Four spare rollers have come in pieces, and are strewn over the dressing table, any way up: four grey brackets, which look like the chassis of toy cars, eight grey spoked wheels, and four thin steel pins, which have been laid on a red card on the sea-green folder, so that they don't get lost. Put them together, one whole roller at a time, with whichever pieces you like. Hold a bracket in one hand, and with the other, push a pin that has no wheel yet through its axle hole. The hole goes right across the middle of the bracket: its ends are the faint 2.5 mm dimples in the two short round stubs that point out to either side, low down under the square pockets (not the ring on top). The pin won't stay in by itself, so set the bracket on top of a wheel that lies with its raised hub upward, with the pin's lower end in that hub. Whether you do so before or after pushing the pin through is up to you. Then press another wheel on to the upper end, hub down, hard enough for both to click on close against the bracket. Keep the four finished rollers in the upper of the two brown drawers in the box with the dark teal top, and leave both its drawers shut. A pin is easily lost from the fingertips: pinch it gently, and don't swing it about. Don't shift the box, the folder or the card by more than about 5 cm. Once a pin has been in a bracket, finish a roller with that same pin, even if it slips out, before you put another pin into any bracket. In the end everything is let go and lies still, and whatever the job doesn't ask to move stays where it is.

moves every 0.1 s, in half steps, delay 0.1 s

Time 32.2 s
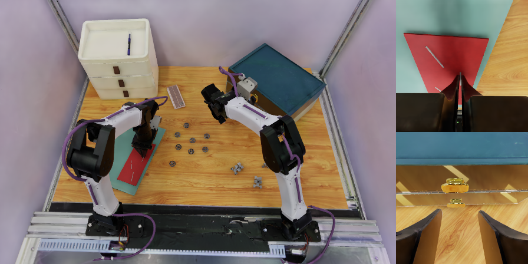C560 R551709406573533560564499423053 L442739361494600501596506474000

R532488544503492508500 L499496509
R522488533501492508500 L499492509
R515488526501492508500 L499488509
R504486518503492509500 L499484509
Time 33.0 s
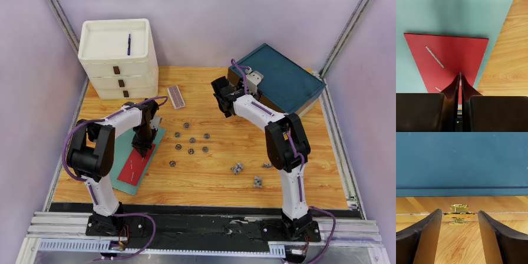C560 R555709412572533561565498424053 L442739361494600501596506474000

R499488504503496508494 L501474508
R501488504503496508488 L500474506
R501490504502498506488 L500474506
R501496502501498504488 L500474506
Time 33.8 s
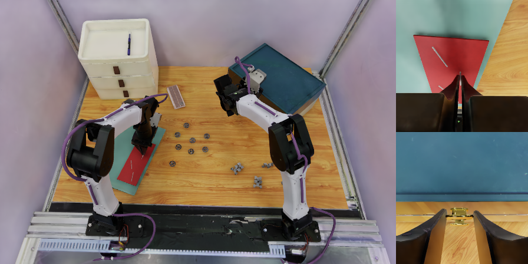C560 R556707413570535562566501425040 L442737363493600502596508474000

R474504481501500502494 L500492500
R451504462501500502504 L503492503
R454504459 L504494505
R442504448 L501496504
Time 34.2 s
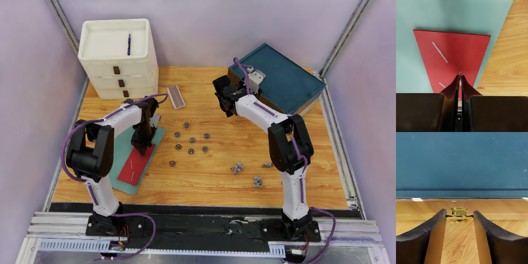C560 R553707410570534563566501425040 L442736362492600502596508474000

R436504444
R432504439
R432504439
R453504457
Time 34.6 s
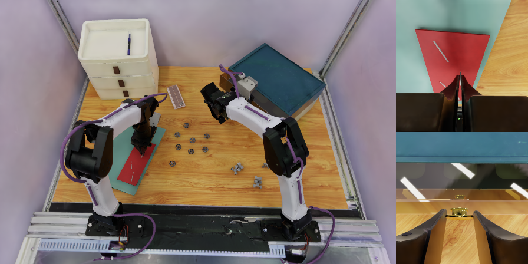C560 R544707402568537563567502426040 L442735363493600502596508474001

R460504463501504496500
R465504467502504495500
R468504469502504493500
R477504476504504492500
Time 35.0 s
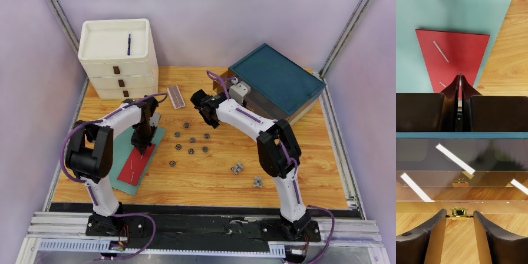C560 R538708397568539562567502426040 L442735363493600502596508474001

R480504479504504492500
R483504482504504492500
R484504484504504492500
R485504486504504492500
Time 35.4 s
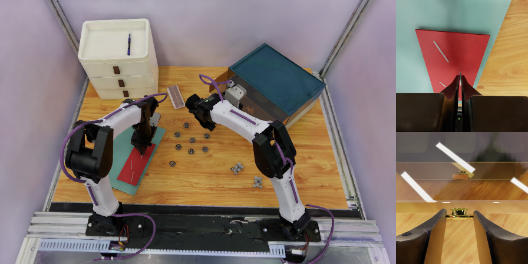C560 R534708394568539562567502426040 L442735363493600502596508474001

R485502488506504492500
R485502488506504492500
R485502488506502492500
R490502491504502492500
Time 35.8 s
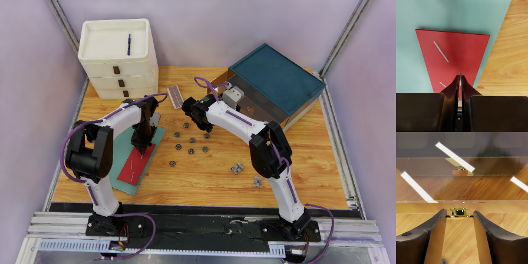C560 R532708392568539562566503425040 L442735363493600502596508474001

R494504496504502492500
R497502497503502490500
R497502499503502490500
R497502499503502490500
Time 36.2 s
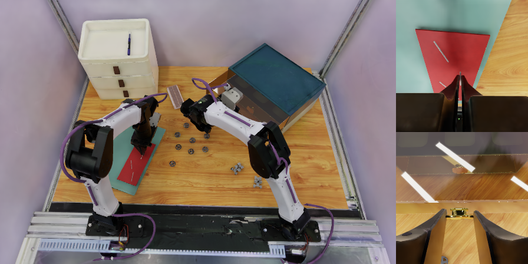C560 R532708391568539562566503425040 L442735363493600502596508474001

R498502501503502490500
R500502500503500490500
R501502502503500490500
R503502501502498493500
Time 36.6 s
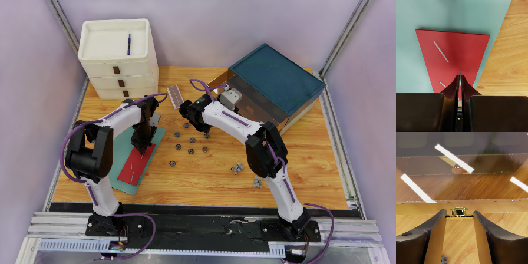C560 R531708391570537561565503424040 L442735363493600502596508474001

hold
hold
hold
R503504501
R502504499499498496519
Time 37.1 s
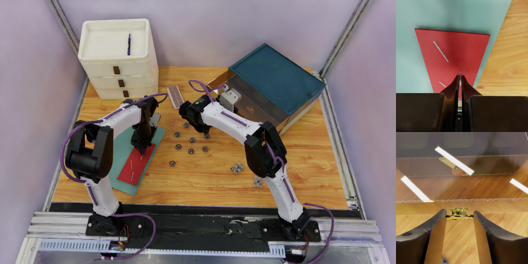C560 R531707391570536562565503424040 L442735362493600502596508474001

R502504499497498497519
R501502497497500499516
R502502495
R502502495
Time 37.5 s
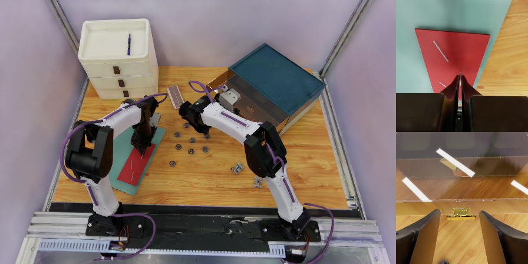C560 R531708392570535562566503425057 L442735362493600502596508474001

R502502495
R502502495
R502502495
hold
hold
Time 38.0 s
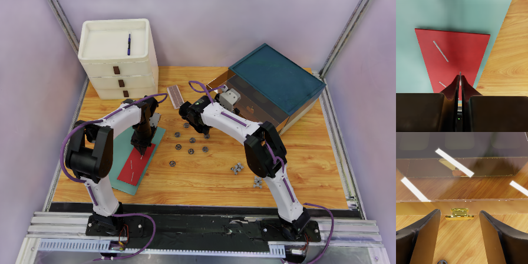C560 R532708391570535562566502425057 L442735362493600502596508474001

hold
R486502490502494499500 L509472501501498497500
R474502481504488499500 L518442502501498496500
R467502478506484498500 L522426503500496494500
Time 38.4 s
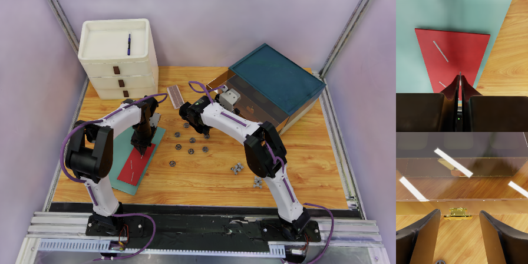C560 R531709390570534562567499425057 L442735362493600501597508475001

R466488480509478501500 L543424508504490480500
R469470490512476504500 L560438503502484470500
R473456496513474508500 L575458495499480460500
R469448502517474511500 L584468498497478454500
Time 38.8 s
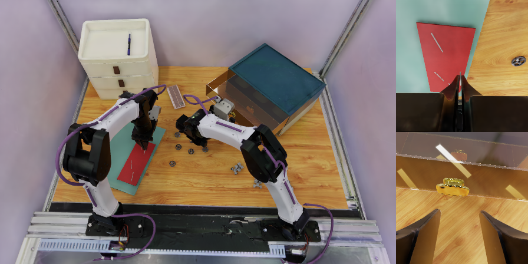C560 R528714384564535569574494433057 L448726364503600503598498481001

R464456500513470514500 L592472504499476449500
R460464495510468516500 L597470511501476447500
R457472485502464525500 L601468516504474446500
R449476482497460533500 L603472515504474446500
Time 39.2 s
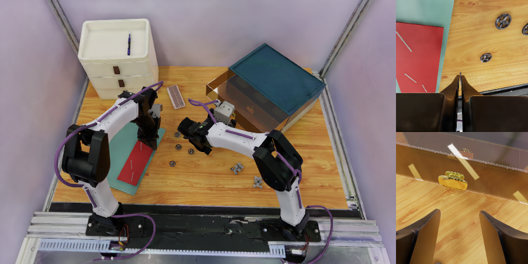C560 R526713381553535577583495444057 L459724364524597503597476494001

R445480477492456539494 L601474512504474444500
R442484473489452542494 L602474513504474444500
R437486471488450544488 L601470518506474443500
R436488469488450544488 L603466524508476442500
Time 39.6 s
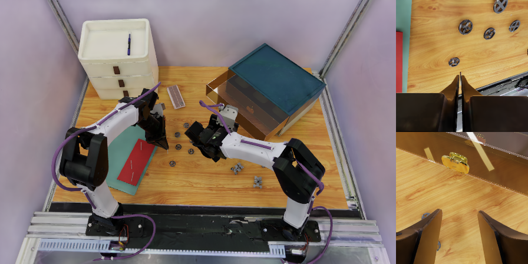C560 R523714375534548581592503460050 L470724363544590507589456508000

R433488466488448544488 L604464525508476442500
R431488465488448544488 L602462526509476442500
R431488465488446544488 L598460526508478444500
R431484465488446544488 L594456527511478445500
